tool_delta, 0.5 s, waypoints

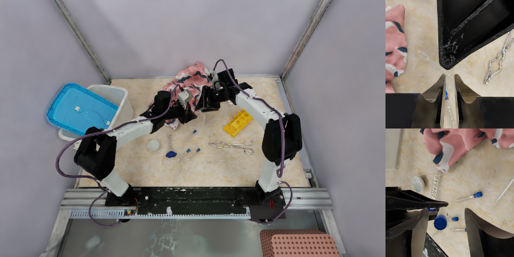R 17 691 494, -70 65 28, 71 66 25, 45. L -16 710 469, 84 37 40, 49 -18 -85, 10. Camera 859, -3 87 48, 100 3 0

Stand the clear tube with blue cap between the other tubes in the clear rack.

R498493497501499500499 L498500500501498499490
